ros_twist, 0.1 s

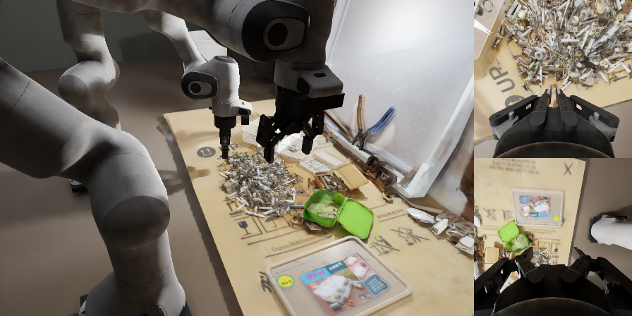R 329 -303 302, -3 1 -100, -100 1 3, 85. L 369 118 71, -2 0 -100, -43 -90 1, 11. Camera -20 -766 647, 38 76 -53, 90 -44 0

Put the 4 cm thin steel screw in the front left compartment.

right_twist: {linear: {x: 0.000, y: 0.000, z: 0.000}, angular: {x: 0.00, y: 0.00, z: 0.00}}
right_gripper: {position: 0.085}
left_twist: {linear: {x: -0.008, y: -0.003, z: -0.026}, angular: {x: 0.00, y: 0.04, z: -0.02}}
left_gripper: {position: 0.011}
